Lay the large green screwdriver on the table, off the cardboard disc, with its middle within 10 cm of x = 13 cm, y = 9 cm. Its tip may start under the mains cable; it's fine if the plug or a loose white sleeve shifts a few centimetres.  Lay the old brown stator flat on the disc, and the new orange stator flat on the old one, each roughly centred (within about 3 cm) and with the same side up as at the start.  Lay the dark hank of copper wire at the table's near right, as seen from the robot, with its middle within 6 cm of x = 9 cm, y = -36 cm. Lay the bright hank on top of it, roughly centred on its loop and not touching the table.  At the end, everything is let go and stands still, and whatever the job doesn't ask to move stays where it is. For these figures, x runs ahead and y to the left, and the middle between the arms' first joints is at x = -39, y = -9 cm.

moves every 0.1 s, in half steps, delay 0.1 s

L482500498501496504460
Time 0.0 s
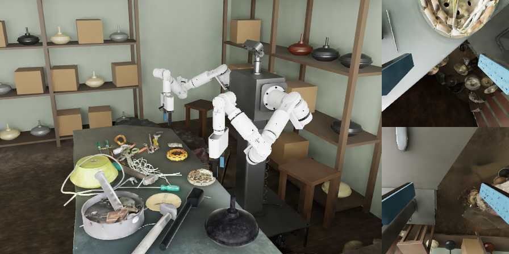C520 R460698809499600497463502593095e484660858 L531689614502600502538498592094e575653593

R503504503 L463498491501492509460
R503504503 L427496484502484518463e506474483
L396496481504478525477e503474486
L385496477504476529490
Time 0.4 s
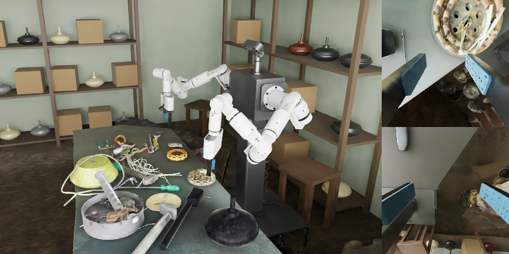C520 R460698809499600497463502593095e484660858 L516689611490599504528499596050e574651593

R502504501 L380496478505476532500
L383500476505478527500
L389506478504480523500
L404520484502488513500
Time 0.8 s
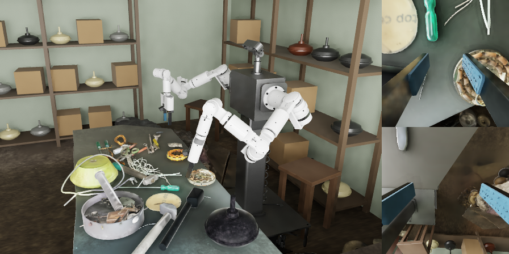C520 R460698809499600497463502593095e484660858 L491691607469595504513500599047e571651596

L416530486500494506500
L442522489
L467512492
L485502494
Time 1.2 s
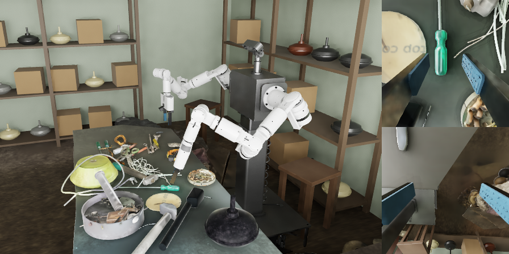C520 R460698809499600497463502593095e484660858 L478696605466594504510499599047e566650600

L496496499
L499496497
L499496496
L499496496
L499496496
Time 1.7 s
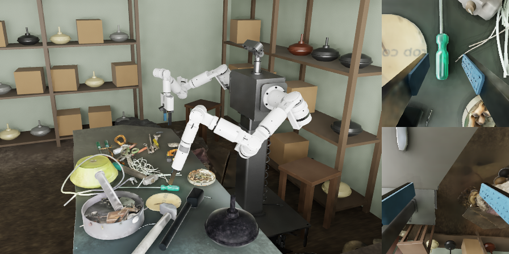C520 R460698809499600497463502593095e484660858 L477696605466594504510500599047e565650601

hold
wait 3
L498506499500500500495
L494514498501500498495
L495516496
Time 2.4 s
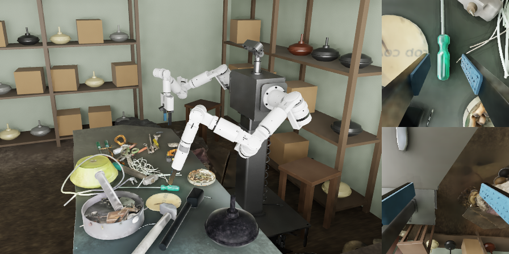C520 R460698809499600497463502593095e484660858 L477697604466594504510499600043e565650601

L495516496
L495516496
L496516499
L498518499
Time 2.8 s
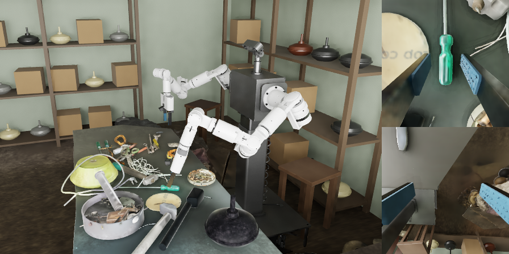C520 R460698809499600497463502593095e484660858 L475700604466594504510499600042e565650602

L498518499
L498516499
L498516499
L500510500
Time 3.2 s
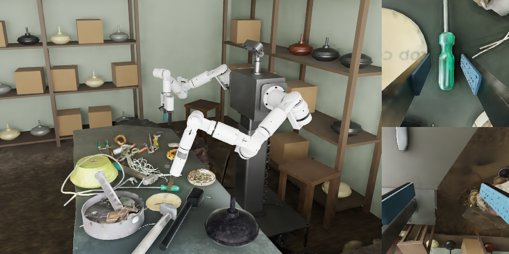C520 R460698809499600497463502593095e484660858 L475703603466594504510499600042e565652602

hold
hold
hold
L500504500500500500493
L500508500500500500493
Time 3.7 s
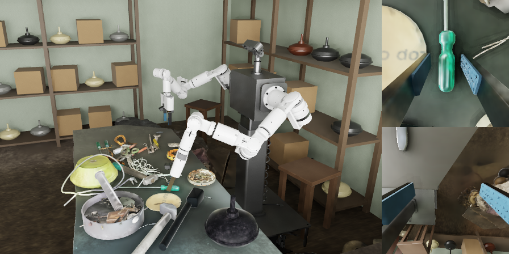C520 R460698809499600497463502593095e484660858 L475704604466594504510499600039e565652602

L500506500
hold
hold
hold
L500500500500500500473
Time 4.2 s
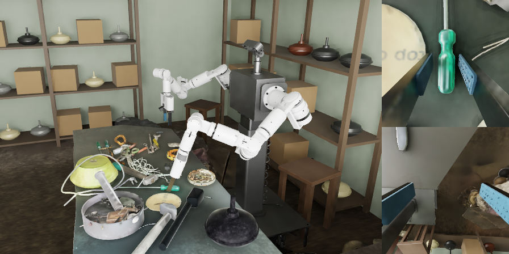C520 R460698809499600497463502593095e484660858 L475705604466594504510499600036e566653602

L500500500500500500473
L500500500500500500484
L500500500500500500487
L500500500500500500487
